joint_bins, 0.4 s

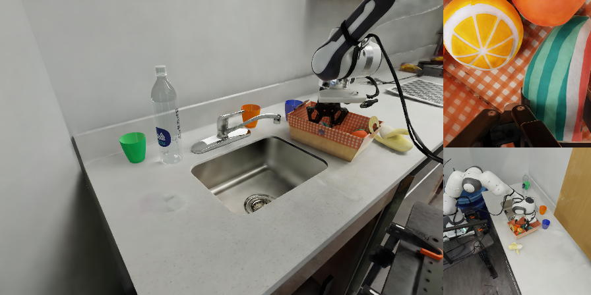R joints -36 36 0 -106 -1 142 18, 522 -377 28, 0 -1 -100, 81 59 -1, 46. Camera 240 451 431, 60 -62 -51, -73 -69 -1

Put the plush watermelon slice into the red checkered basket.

127 128 129 128 127 128 128 18
